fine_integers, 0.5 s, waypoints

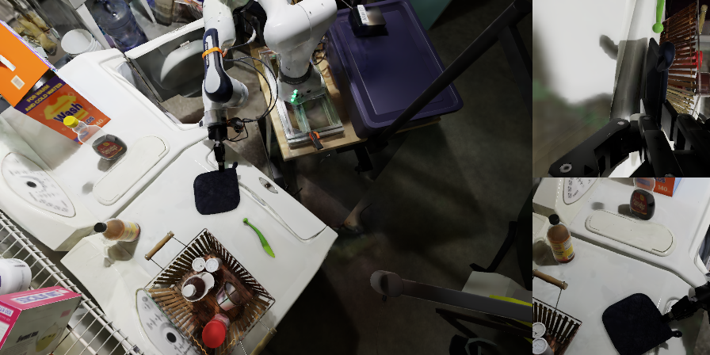R 374 311 23, 14 95 -28, 4 28 96, 9. Camera 289 637 930, -7 -26 -96, -96 26 0
37441,31150,2280,1785,24356,18255,935

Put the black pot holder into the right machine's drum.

36334,25232,11280,2155,25340,16697,0
